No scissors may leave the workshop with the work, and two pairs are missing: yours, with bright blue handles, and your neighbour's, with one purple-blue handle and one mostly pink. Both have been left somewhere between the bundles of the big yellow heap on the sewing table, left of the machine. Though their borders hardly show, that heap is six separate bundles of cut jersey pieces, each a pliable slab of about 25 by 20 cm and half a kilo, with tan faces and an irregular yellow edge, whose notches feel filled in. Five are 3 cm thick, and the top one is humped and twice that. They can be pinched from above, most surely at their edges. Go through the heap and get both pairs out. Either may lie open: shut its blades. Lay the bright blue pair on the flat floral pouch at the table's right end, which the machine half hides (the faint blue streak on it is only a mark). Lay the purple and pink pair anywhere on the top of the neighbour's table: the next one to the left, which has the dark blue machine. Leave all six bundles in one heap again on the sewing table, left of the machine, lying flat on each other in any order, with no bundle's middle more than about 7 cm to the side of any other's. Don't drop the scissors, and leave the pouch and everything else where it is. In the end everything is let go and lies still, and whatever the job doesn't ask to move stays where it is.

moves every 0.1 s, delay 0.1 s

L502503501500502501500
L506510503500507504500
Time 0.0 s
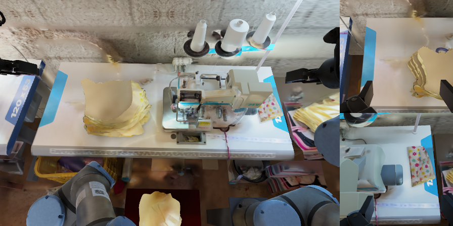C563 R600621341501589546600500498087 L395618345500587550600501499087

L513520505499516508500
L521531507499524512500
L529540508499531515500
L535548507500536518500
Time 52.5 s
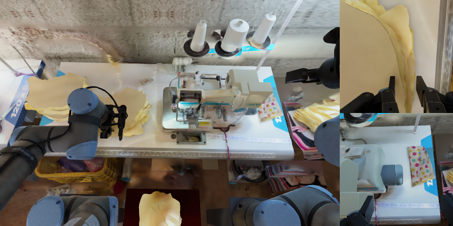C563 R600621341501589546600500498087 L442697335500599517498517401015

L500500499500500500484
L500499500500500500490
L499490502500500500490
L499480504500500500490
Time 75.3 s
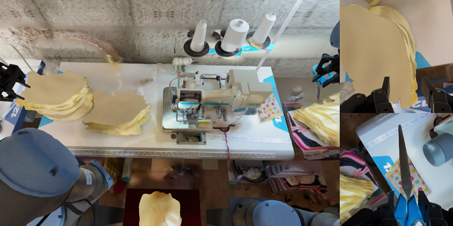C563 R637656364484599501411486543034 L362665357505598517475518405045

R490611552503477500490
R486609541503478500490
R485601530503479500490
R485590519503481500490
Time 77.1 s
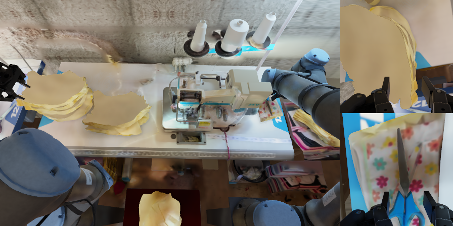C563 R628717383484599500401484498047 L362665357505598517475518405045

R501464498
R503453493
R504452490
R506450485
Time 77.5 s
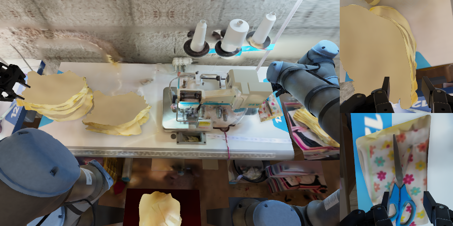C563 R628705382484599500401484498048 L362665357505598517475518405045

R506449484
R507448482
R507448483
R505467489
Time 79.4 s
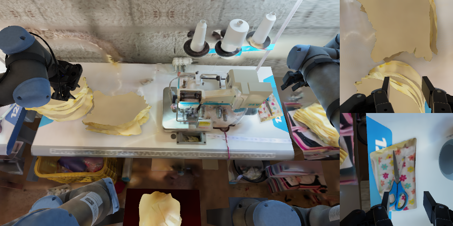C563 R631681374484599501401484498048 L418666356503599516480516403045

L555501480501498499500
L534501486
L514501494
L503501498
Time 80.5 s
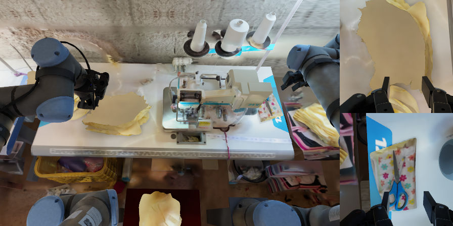C563 R631681374484599501401484498048 L433668351503598517482518403045

L495578483499507500500
L496580476500507500500
L497569474500506500500
L499546479500505500500
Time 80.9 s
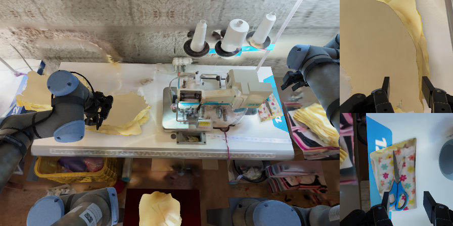C563 R631681374484599501401484498048 L431697343505598517473518405045

L500521490
L500505497
hold
hold
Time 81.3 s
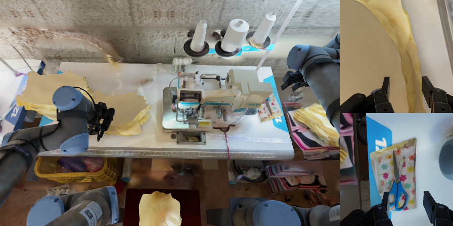C563 R631681374484599501401484498048 L431702340505598517471517406045

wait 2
L501504499
L501508499
L501510500
L500509500
L500508500
L500506499500499500460
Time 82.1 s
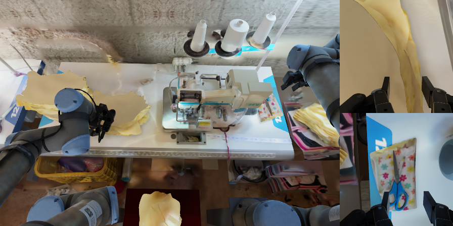C563 R631681374484599501401484498048 L431706340505598517471517406045

L500504500500499500460
L500502500500499500460
L500501500500500500469
L500500500500500500484
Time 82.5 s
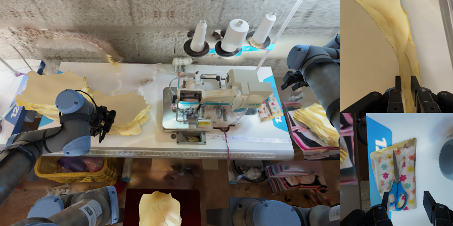C563 R631681374484599501401484498048 L431707340505598517472517406010

L501500500500500500490
L501490502500500500490
L502480504500500500490
L501481504
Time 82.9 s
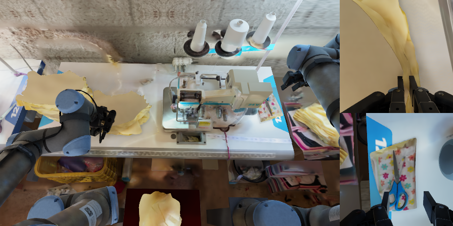C563 R631681374484599501401484498048 L431705340505599516472517406010

L500491502
hold
hold
L501486505
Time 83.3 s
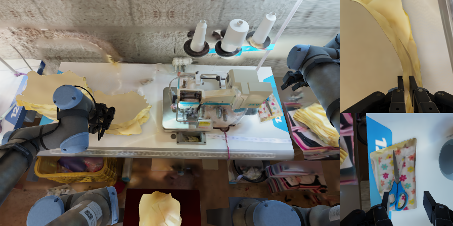C563 R631681374484599501401484498048 L431702341505598517472517406010

L503473510
L506454522
L509447528
L512445539500499500490
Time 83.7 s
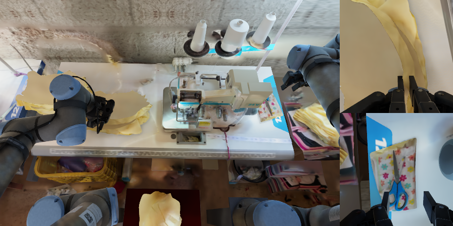C563 R631681374484599501401484498048 L433688347505598517472517406010

L513451543500497500490
L515458550500496500490
L516462553500495500490
L515466555500496500490
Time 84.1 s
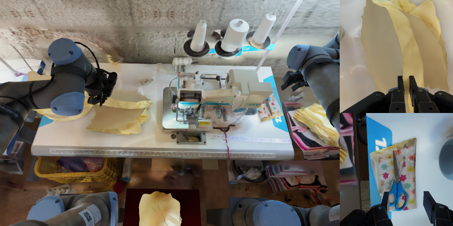C563 R631681374484599501401484498048 L438672364505599517476517405010

L512467554500496500490
L510468553500496501490
L510468553500495501490
L511468554500495500490
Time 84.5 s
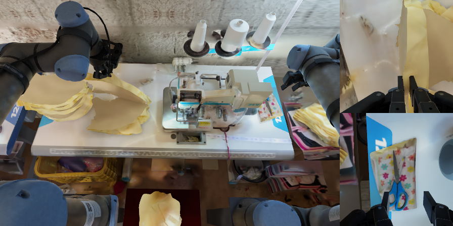C563 R631681374484599501401484498048 L442660383503599516481517403010

L510467554500496500490
L510467554500496500490
L510467553501496500490
L511468553501495500490
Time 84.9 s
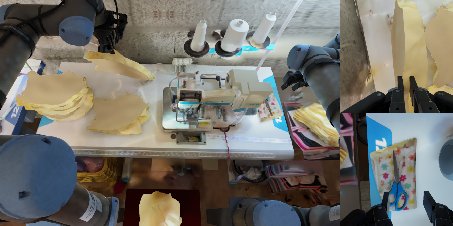C563 R631681374484599501401484498048 L445650401502599517486517402010

L511468553500496500490
L507480534
L503491515
hold
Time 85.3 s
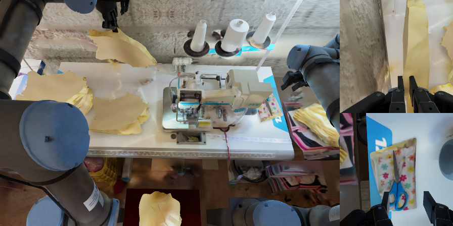C563 R631681374484599501401484498048 L448641416502599516490516402010

hold
hold
hold
hold
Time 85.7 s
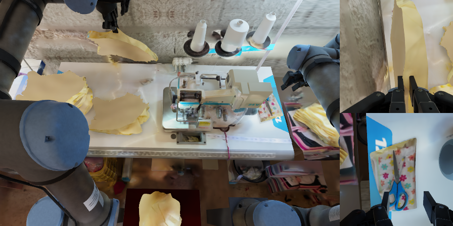C563 R631681374484599501401484498048 L448641416502599516490516402010

hold
L483500506
L440502518
L383505529
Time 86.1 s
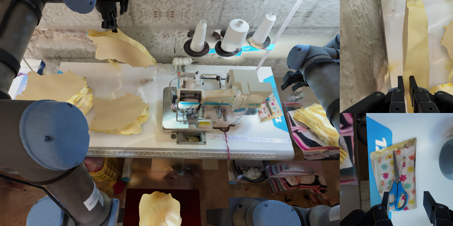C563 R631681374484599501401484498048 L442640418502599517490517402009

L339508528
L387506515
L387506505
L394507497
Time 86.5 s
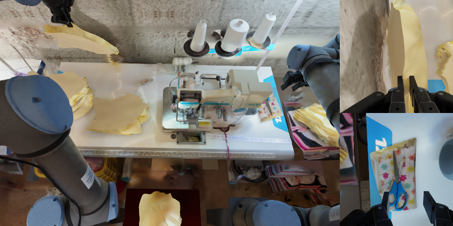C563 R631681374484599501401484498048 L398642425502599517489517402010

L387507494
L448504495
L488502499
hold
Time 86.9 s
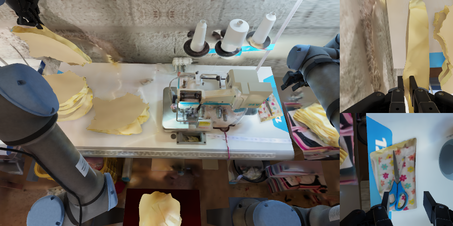C563 R631681374484599501401484498048 L370643424501599517490517402010

L500502500
L500502500
L500502500
hold
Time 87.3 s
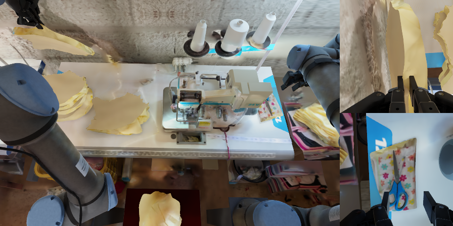C563 R631681374484599501401484498048 L370643424502599517490517402010

hold
L498500495
L493500482
L486500463
